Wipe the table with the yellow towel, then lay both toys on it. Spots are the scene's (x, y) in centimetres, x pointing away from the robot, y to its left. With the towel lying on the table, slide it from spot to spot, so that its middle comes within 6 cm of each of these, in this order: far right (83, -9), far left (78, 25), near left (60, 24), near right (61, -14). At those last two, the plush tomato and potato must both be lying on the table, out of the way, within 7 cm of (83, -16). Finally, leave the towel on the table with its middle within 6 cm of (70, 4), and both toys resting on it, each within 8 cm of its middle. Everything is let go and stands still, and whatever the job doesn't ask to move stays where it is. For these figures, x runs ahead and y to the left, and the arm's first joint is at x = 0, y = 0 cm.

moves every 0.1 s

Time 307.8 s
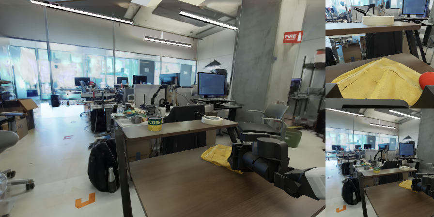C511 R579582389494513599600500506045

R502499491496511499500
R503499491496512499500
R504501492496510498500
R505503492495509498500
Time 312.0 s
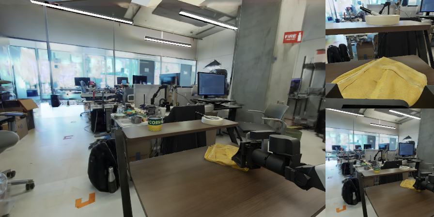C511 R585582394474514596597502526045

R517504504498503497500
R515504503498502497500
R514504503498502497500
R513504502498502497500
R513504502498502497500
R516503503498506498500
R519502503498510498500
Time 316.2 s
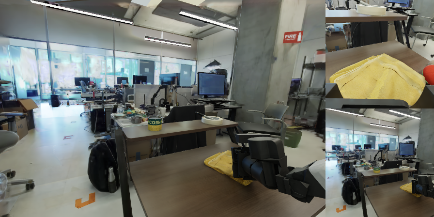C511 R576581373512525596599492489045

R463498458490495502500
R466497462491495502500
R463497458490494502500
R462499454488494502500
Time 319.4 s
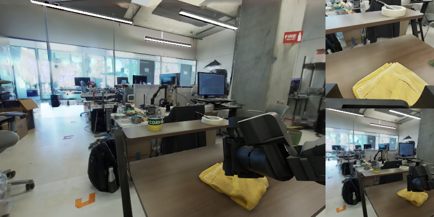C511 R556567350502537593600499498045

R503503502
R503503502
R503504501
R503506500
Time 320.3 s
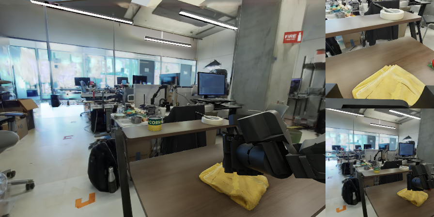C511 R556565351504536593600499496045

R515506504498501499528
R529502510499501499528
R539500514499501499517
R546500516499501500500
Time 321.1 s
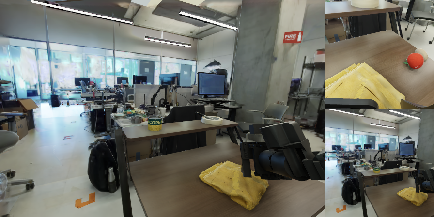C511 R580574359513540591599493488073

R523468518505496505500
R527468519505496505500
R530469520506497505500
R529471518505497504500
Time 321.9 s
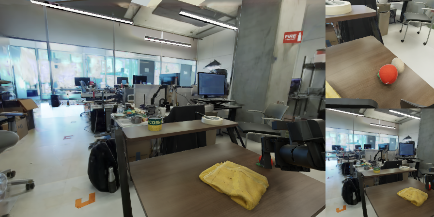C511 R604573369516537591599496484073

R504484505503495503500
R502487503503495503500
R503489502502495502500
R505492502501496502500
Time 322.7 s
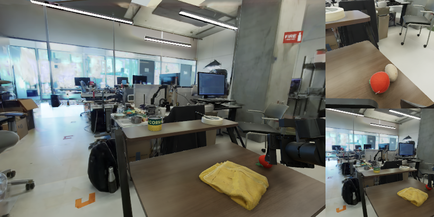C511 R611571373515534593599498484073

R501499498500496501500
R499500497499496501500
R497500496499496501500
R496501495499496501500
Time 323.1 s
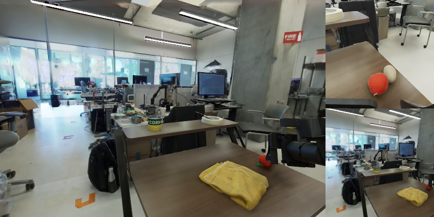C511 R612571374515534593599498485073

R496500495499497501500
R496501495499497501500
R497500496499497501500
R497496499
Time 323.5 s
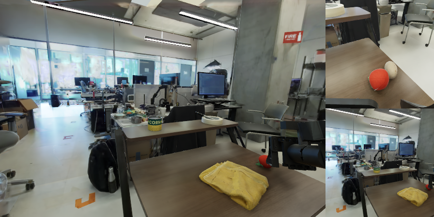C511 R611574372513536592599498487073

R498492501
R499490502
R500490502
R500490502
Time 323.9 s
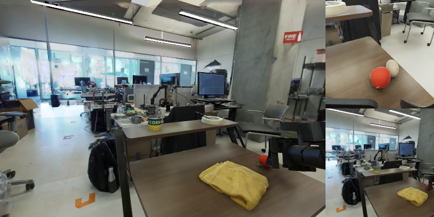C511 R611574371512537592599498488073

R500489503
R500490503
R500491503
R501495502
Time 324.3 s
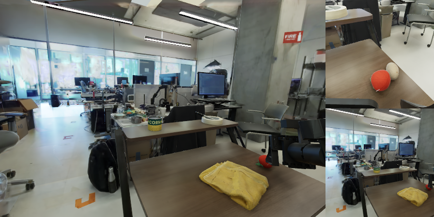C511 R611572372512535593599499488073

hold
hold
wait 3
R500508509502505500500
R501515519504511499500
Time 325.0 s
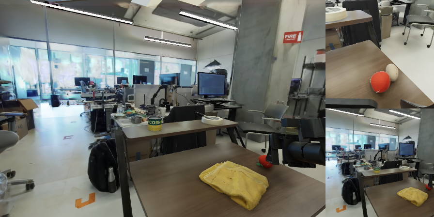C511 R611570374513533593599499487073

R501520527505516499500
R503536525503519498500
R507553514497519498500
R506563507493518497500
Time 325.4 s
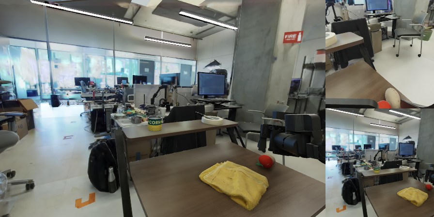C511 R612565387525520595597504474073

R504560499491513497500
R504553495490509497500
R504546493490506498500
R503542495491504498500
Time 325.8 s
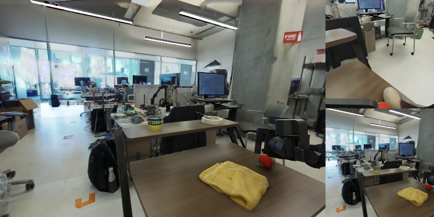C511 R613570391533520592594502466073

R503541494491504499500
R503544491491503498500
R503548489490503498500
R503549489490503498500
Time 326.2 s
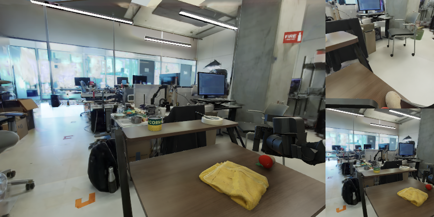C511 R613569393533519592594503466073

R503548490490503498500
R504546490490503498500
R504544489491503498500
R504543488491503499500
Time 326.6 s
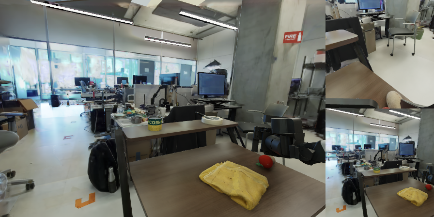C511 R612570394533520592594502466073

R504544488491503499495
R504544488491503499495
R504543488492503499494
R504541488492503498494
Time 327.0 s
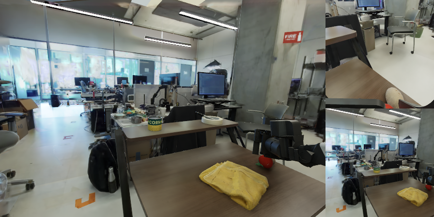C511 R613575393534523591594501465062

R504533489493502498495
R501518493496501499494
R499501499500500500494
R498491503502500501494
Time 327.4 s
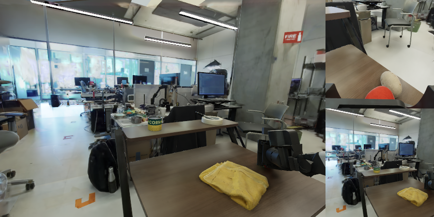C511 R614583390536528589593497463048

R498491503502500501494
R498491503502500501494
R498492503502499500494
R499492503502499500494
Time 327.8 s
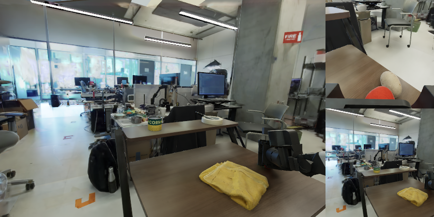C511 R615583390536528589593497463041

R499492503502499500494
R498492503502499500494
R498492502502499500495
R499493502502499500495
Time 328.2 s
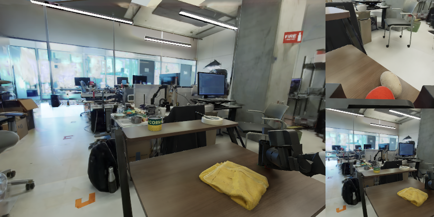C511 R615583390536528589593497463040

R499493503502500500507
R499493502
R499494502
R500494502
R500494502
R500495502
R500495501
R500495501
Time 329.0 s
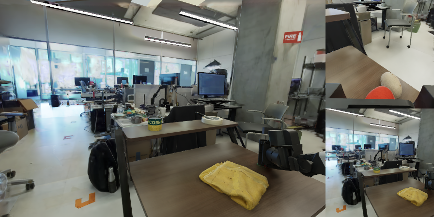C511 R614583390536527589593498463040

R499477501
R500460501
R497443500
R494432499
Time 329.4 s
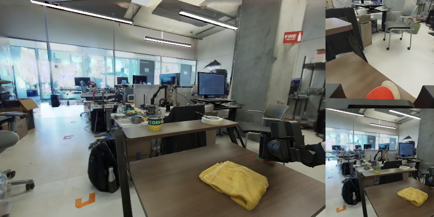C511 R614575390536527589593498463040

R483449492498493500500
R472475482494486499500
R459506474490480497500
R448524473490476498500
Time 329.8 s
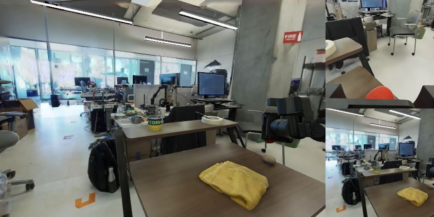C511 R609556388528525593596499471040

R453527478491479498500
R452519479493478499500
R453506481496478500500
R461497485498481501500
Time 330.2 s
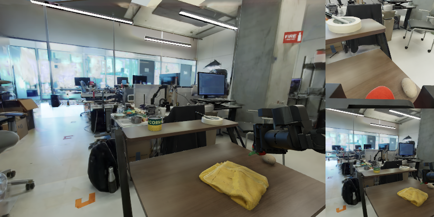C511 R597565381511534594599495490040

R458493485499481502500
R453494483499479502500
R459498483498481502500
R455503480497480501500
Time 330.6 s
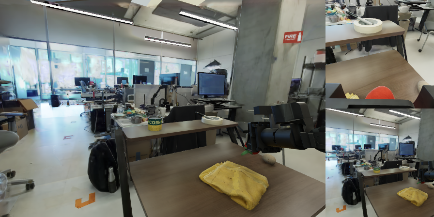C511 R588562378498533594600497504040

R453506477496478500500
R460506479496481500500
R458505478496480500500
R455504476496479501500
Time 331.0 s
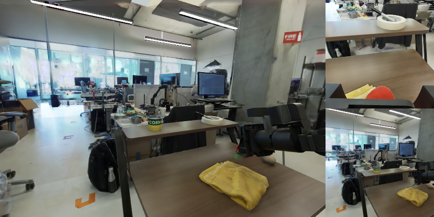C511 R576564373480536591597497522040

R461503478496481500500
R459505476495480500500
R459508476495479500500
R464509477494481499500
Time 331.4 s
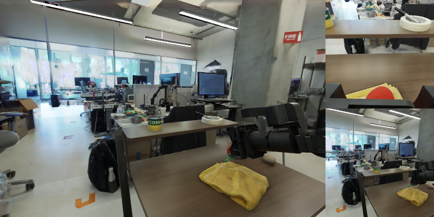C511 R566563369467537587593498536040

R470514480495485499500
R476519484495488499500
R483520488495492499500
R488524491495494499500
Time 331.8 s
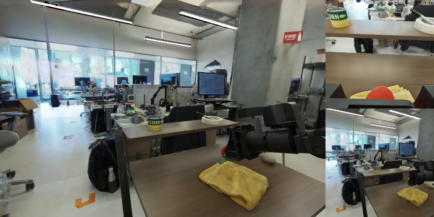C511 R560563366457536583589499546040

R492530492495495498500
R493535492494496498500
R494538491494496498500
R494542491493497497500
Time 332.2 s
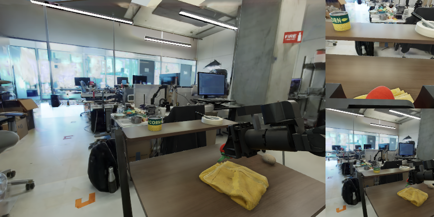C511 R559561367456535583588499547040

R495546490493497497500
R495547490493497497500
R495548490493497497500
R495543490494497498500
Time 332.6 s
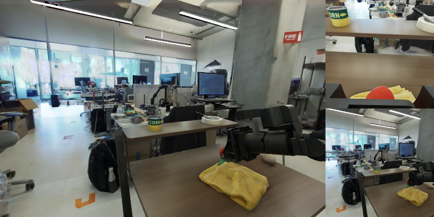C511 R559565367457536582588499547040

R495538491494497498500
R495534491495497498500
R495533491495497498500
R495533491495497498500
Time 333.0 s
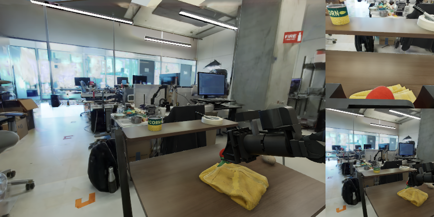C511 R559566367457537582588499547040

R494533491495497498500
R495531491495497498500
R496523492496497499500
R498511495
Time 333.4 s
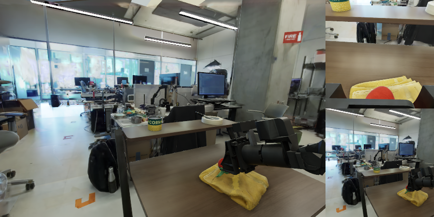C511 R558575365455541579587500549040

hold
R501496501
R501496502
R502496502
R502496502
R502496502
R501496501
R501496501
R501496501
R501497501
R501497501
R500497501
R500497501
R500497500
R500497500
R500497500
R500500500500501500490
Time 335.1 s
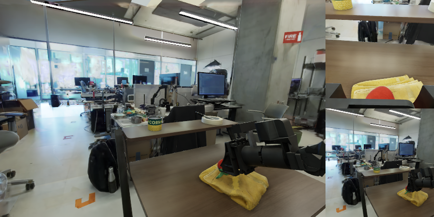C511 R557575364454541579587500550040

R500502500
R501505501
R501507501
R501509501
R501511501
R501512501
R501511501
R500511501
R501511501
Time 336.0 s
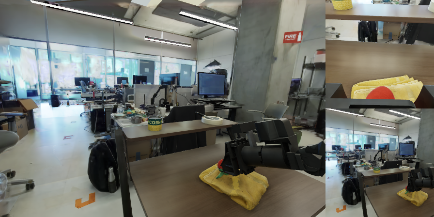C511 R557575364454541579587500550039

R501511501500501500525
R501511501500501500525
R500511501500500500519
R501511500
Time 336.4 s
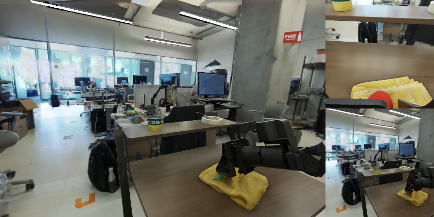C511 R557575365454540579587500550064

R502511499
R501507498
R498488502502500501500
R496470506504500503500
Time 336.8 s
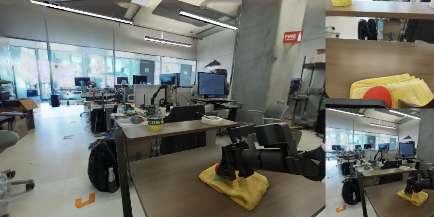C511 R557578364454541579587500550064

R495454509507500504500
R494438511509500505500
R493430512510500506500
R493423513511500506500
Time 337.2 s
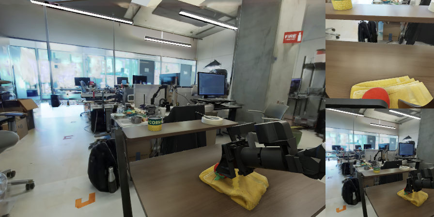C511 R557576365454540579587500550064

R494429512510500506500
R510438513509505505500
R526449514508509504500
R537457512507512503500
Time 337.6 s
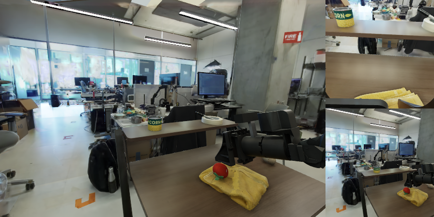C511 R556566367453533582587500549064

R550466515506516502500
R556471518507518502500
R556472518507518503500
R553472516507518503500
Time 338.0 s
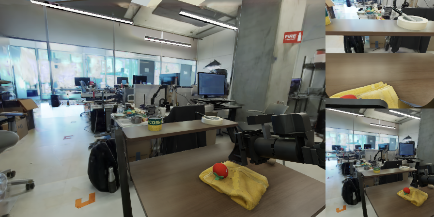C511 R572568371467532589593497536064

R551470515508518504500
R548467515508517504500
R549466515509518504500
R550467515509518504500
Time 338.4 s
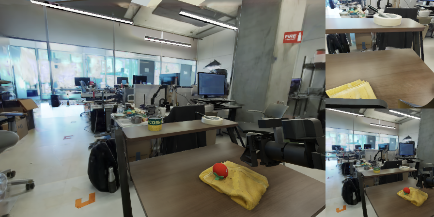C511 R586570374480529594598496522064

R549469514509518504500
R550473513508519504500
R551478512508520504500
R543482509506517504500
